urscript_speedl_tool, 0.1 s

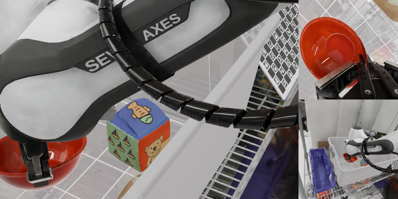R -156 488 474, -3 99 11, 30 11 -95, 7. Camera 576, 0 59 80, 100 0 0

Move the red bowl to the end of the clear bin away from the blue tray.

speedl(in_tool([0.000, 0.000, 0.000, 0.00, 0.00, 0.00]), a=5)
rq_move(255)
